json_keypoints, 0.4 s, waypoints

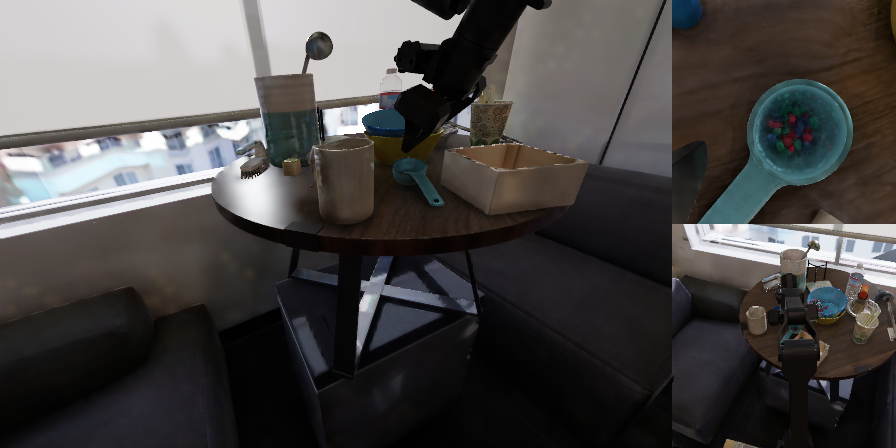R 501 114 88, 52 -1 -86, 24 -96 16, 86. Camera 201 488 175, 74 -48 -47, -57 -82 -6
{"arm": {"points": [438.9, 115.2, 190.2, 488.1, 165.0, 79.3, 514.0, 63.6, 95.8]}}

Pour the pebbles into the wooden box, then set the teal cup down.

{"arm": {"points": [452.8, 115.3, 158.6, 503.4, 164.3, 48.0, 528.3, 62.7, 65.0]}}
